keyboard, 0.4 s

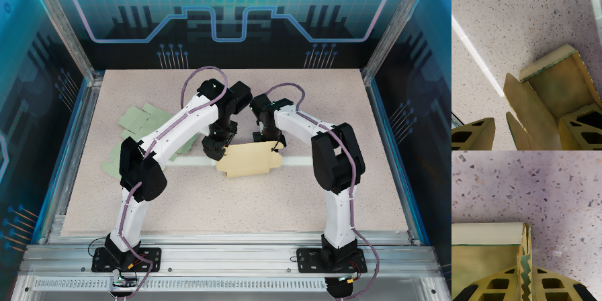R 139 913 525, -1 100 5, 99 0 12, 6. L -17 782 461, 0 100 1, 43 -1 90, 49. Camera 946, 0 86 50, 100 0 0

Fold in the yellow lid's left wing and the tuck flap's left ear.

R> x6
